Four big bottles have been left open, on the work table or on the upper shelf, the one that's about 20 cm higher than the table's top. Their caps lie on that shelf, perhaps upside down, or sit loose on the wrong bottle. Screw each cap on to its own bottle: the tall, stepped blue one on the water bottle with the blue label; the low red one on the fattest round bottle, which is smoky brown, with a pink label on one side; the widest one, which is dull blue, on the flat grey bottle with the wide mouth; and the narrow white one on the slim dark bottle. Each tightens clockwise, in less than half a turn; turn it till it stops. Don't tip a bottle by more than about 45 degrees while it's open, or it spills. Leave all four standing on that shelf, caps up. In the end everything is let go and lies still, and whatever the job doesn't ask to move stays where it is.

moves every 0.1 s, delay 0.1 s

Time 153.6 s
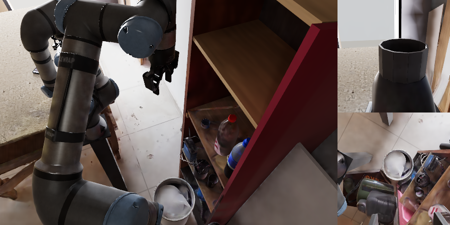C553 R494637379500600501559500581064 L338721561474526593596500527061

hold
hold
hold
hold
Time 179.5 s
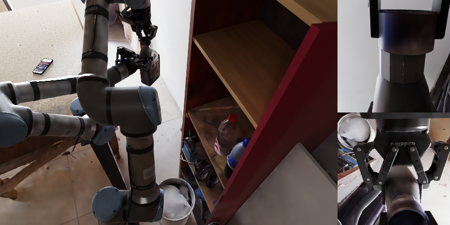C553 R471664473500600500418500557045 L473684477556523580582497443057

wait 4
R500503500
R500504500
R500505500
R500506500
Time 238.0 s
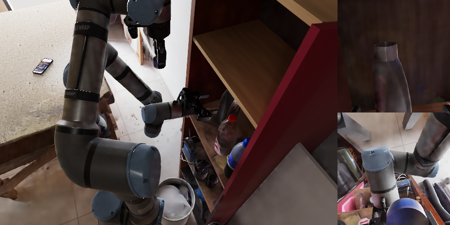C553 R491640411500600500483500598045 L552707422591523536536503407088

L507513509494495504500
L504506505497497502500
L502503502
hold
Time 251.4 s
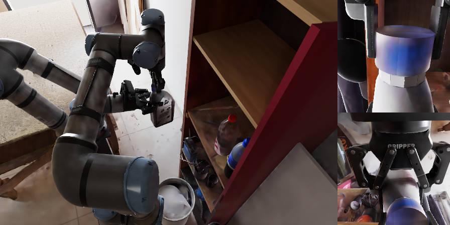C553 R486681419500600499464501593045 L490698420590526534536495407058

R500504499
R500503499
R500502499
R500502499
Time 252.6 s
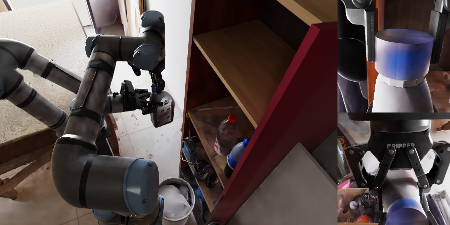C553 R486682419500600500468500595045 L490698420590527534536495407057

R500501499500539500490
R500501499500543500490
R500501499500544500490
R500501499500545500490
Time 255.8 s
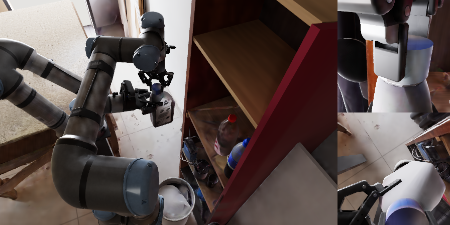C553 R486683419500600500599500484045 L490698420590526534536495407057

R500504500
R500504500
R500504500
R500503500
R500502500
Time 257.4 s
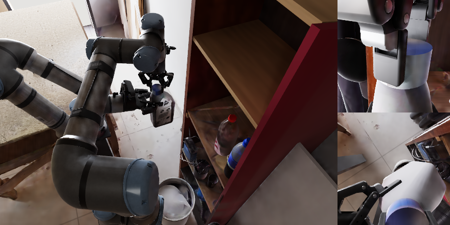C553 R486684419500600500598500481045 L490698420590527534536495407057

R500501500500538500490
R500501500500542500490
R500501499500543500490
R500501499500544500490
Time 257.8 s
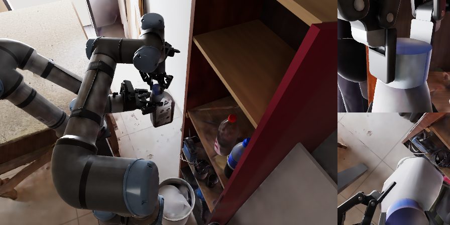C553 R486684419500600500585500447045 L490698420590526534536495407057

R500500499500544500490
R500500499500544500490
R500500499500545500490
R500500499500545500490
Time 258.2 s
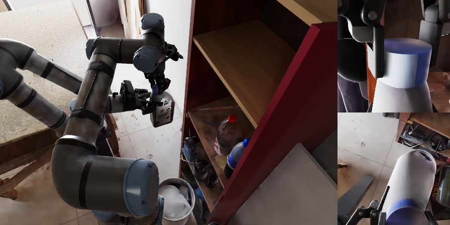C553 R486684419500600500564500423045 L490698420590526534536495407057

R500500499500545500490
R500500499500545500490
R500500500500544500490
R500500500500544500490
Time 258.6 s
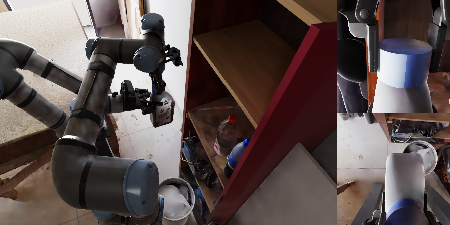C553 R486684418500600500531500405045 L490698420590526534536495407057

R500500500500544500490
R500500500500500500490
R500500500500500500490
R500500500500492500490
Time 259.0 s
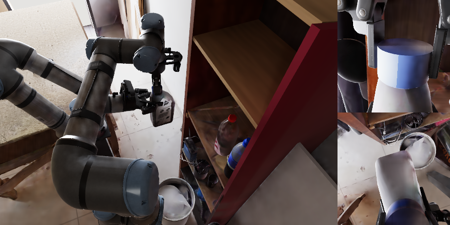C553 R487684418500600500509500400046 L490697420590526534536495407057

R500500500500493500490
R500500500500497500490
hold
hold
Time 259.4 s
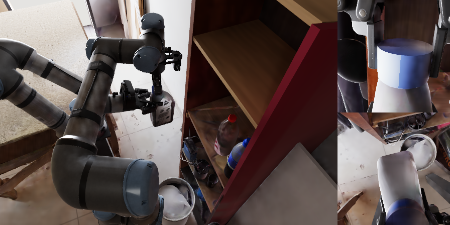C553 R487684418500600500514500401046 L490697420590526534536495407057

hold
R500500500500514500490
R500500500500528500490
R500500500500527500490
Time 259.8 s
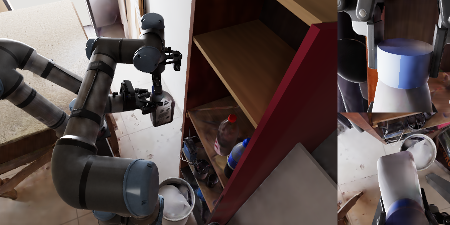C553 R487684418500600500508500400046 L490698420590526534536495407057

R500500500500522500490
R500500500500513500518
R500500500500507500518
R500500500500504500518
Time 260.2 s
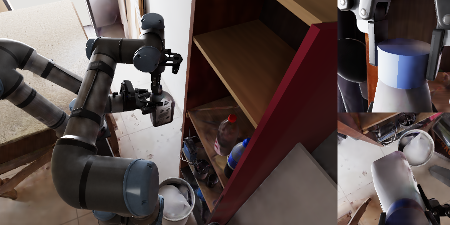C553 R487684418500600500491500400045 L490698420590526534536495407057

R500500500500502500519
R500492500500501500519
R500483500500500500505
R501467493
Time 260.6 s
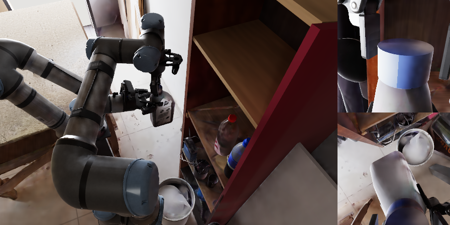C553 R487683418500600500489500401063 L490698420590527534536495407057

R503453486
R506446470
R510442456
R512441444
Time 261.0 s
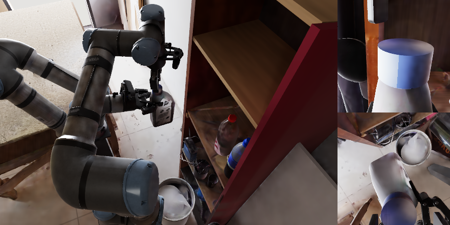C553 R487672414500600499489499401063 L490698420590527534536495407057

R514441437
R515442433
R515442431
R511456447
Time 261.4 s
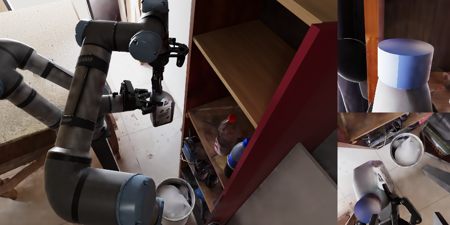C553 R491658400500600499489499401063 L490698420590526534536495407057

R511457447
R511457447
R510461452
R509466457
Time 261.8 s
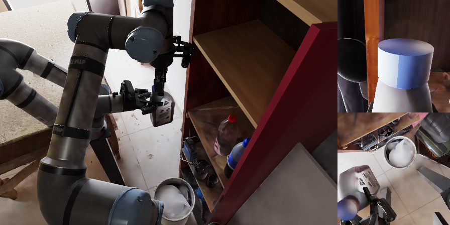C553 R494647386500600499489499401063 L490698420590526534536495407057

R506476470
R504485480
R502491489
R501495494
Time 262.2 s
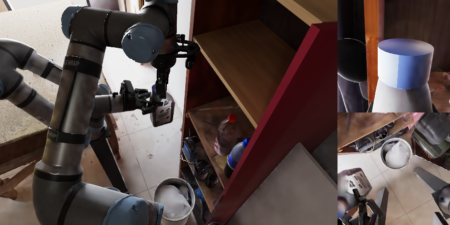C553 R495642380500600499489499401063 L490698420590526534536495407057

R500497497
R500498498
hold
hold
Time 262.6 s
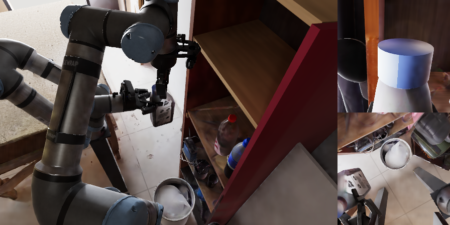C553 R495642379500600499489500401063 L490698420590526534536495407057

hold
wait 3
L505499501
L517495502
L536491504500498500490
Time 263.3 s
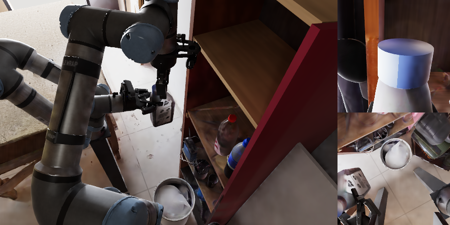C553 R495642379500600500490500401063 L491698420590526534536495407057

L558489507500497500490
L580490509500495500490
L598496509500494500490
L611505509500493500490
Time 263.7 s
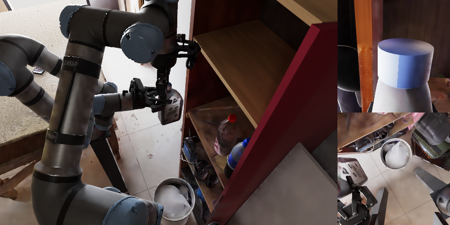C553 R495642379500600500489500401063 L505695422589527536539495408057

L617516509500493500490
L615527508500493500490
L605535506500494500490
L589538505500495500490
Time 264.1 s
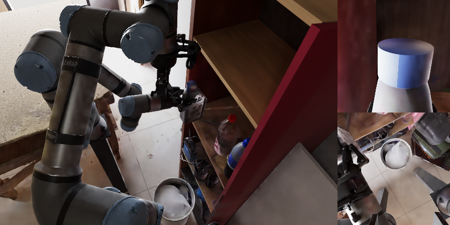C553 R495642379500600500489500401063 L533698424587527542544495410057

L566533503500496500490
L543524502
L525515501
L513508500
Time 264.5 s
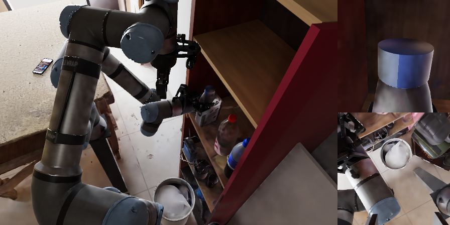C553 R495642379500600500489500401063 L549706425586527544547495412057

L506504500
L502502500
hold
L498499500
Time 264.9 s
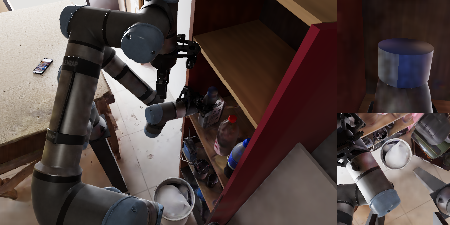C553 R495642379500600500489500401063 L550707425585527545548495412057

L497499500
L497499500
L498498500
L498498500
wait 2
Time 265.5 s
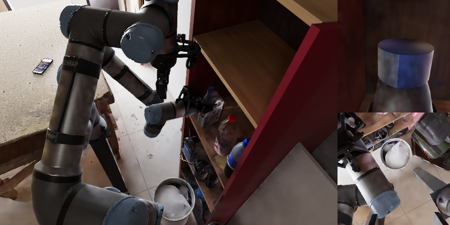C553 R495642379500600500489500401063 L549706425585527545547495412057

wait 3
L501502500
L501503500
L501504500
L501504500
L501504500
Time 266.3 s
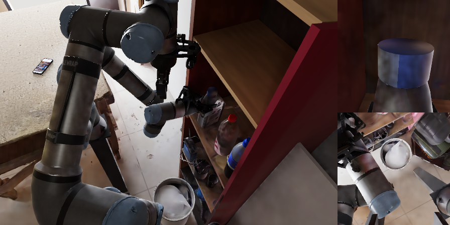C553 R495642379500600500489500401063 L549707425585527545547495412057

L500504500
L500503500
L500503500
L500503500
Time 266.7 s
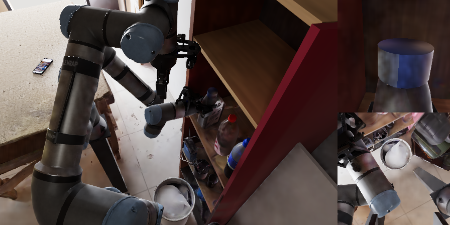C553 R495642379500600500489500401063 L550708425585527545547495412057

L500504500
L500504500
L500505500
L499505500
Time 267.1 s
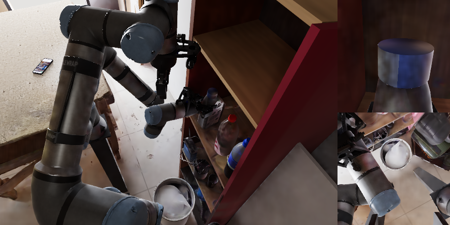C553 R495642379500600500489500401063 L550708425585527545547495412057

L499504500
L500500500
hold
L500499500
